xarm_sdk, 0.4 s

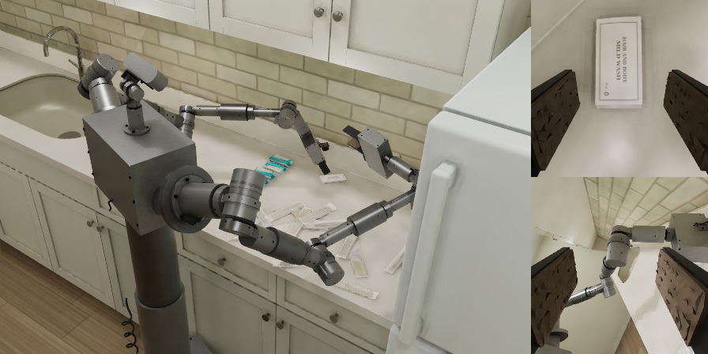R 592 -141 345, 2 100 1, 43 0 -90, 51. L 701 90 68, 43 -20 -88, -44 -90 -1, 55. Camera -553 -1268 1275, 48 67 -56, 81 -59 0
right.set_servo_cartesian([591.5, -141.5, 344.6, -89.5, -25.3, -1.3])
right.set_gripper_position(558)
left.set_servo_cartesian([700.6, 89.6, 68.4, -179.2, -28.0, -26.4])
left.set_gripper_position(597)

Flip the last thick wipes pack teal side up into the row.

right.set_servo_cartesian([584.0, -135.7, 334.0, -92.3, -23.5, 0.4])
right.set_gripper_position(551)
left.set_servo_cartesian([698.9, 91.9, 63.4, -179.7, -27.8, -25.7])
left.set_gripper_position(595)
